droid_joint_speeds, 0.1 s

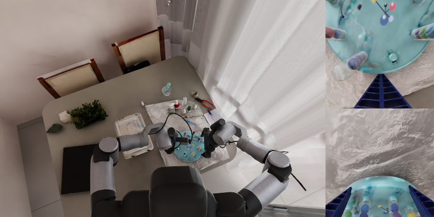R joints -51 -67 64 -97 -83 56 42, 340 -220 33, 1 20 -98, -100 7 1, 103. L joints -75 27 -80 -83 70 62 108, 349 -44 33, 3 -24 -97, -100 7 -5, 2. Camera 69 1 1330, 37 0 -93, -4 -100 -2

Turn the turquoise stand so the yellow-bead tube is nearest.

[0.19, -0.19, 0.00, -0.42, 0.38, -0.22, 0.97, 0.00, -0.12, -0.17, -0.01, 0.41, 0.23, 0.01, 0.93, 0.97]
